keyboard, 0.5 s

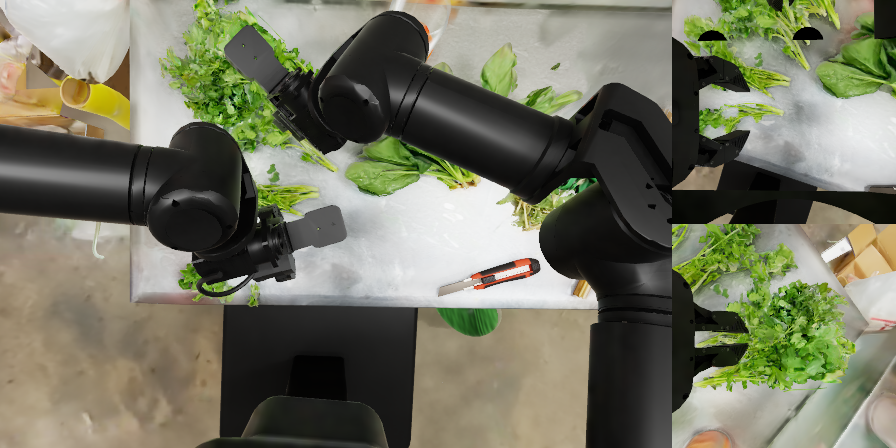R -68 694 173, -23 95 20, 68 1 73, 18. L -83 672 -59, 0 100 0, 25 0 -97, 70. Camera 749, 2 100 -4, 100 -2 0

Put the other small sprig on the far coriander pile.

R> f1 x2
